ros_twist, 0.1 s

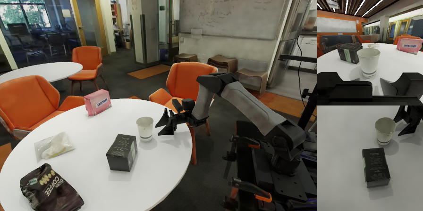R 479 -195 34, 83 55 -8, 55 -83 0, 66. Camera 224 456 573, 31 -82 -49, -94 -35 -3

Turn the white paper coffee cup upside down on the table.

twist: {linear: {x: 0.000, y: -0.004, z: 0.013}, angular: {x: -0.04, y: -0.05, z: -0.02}}
gripper: {position: 0.066}
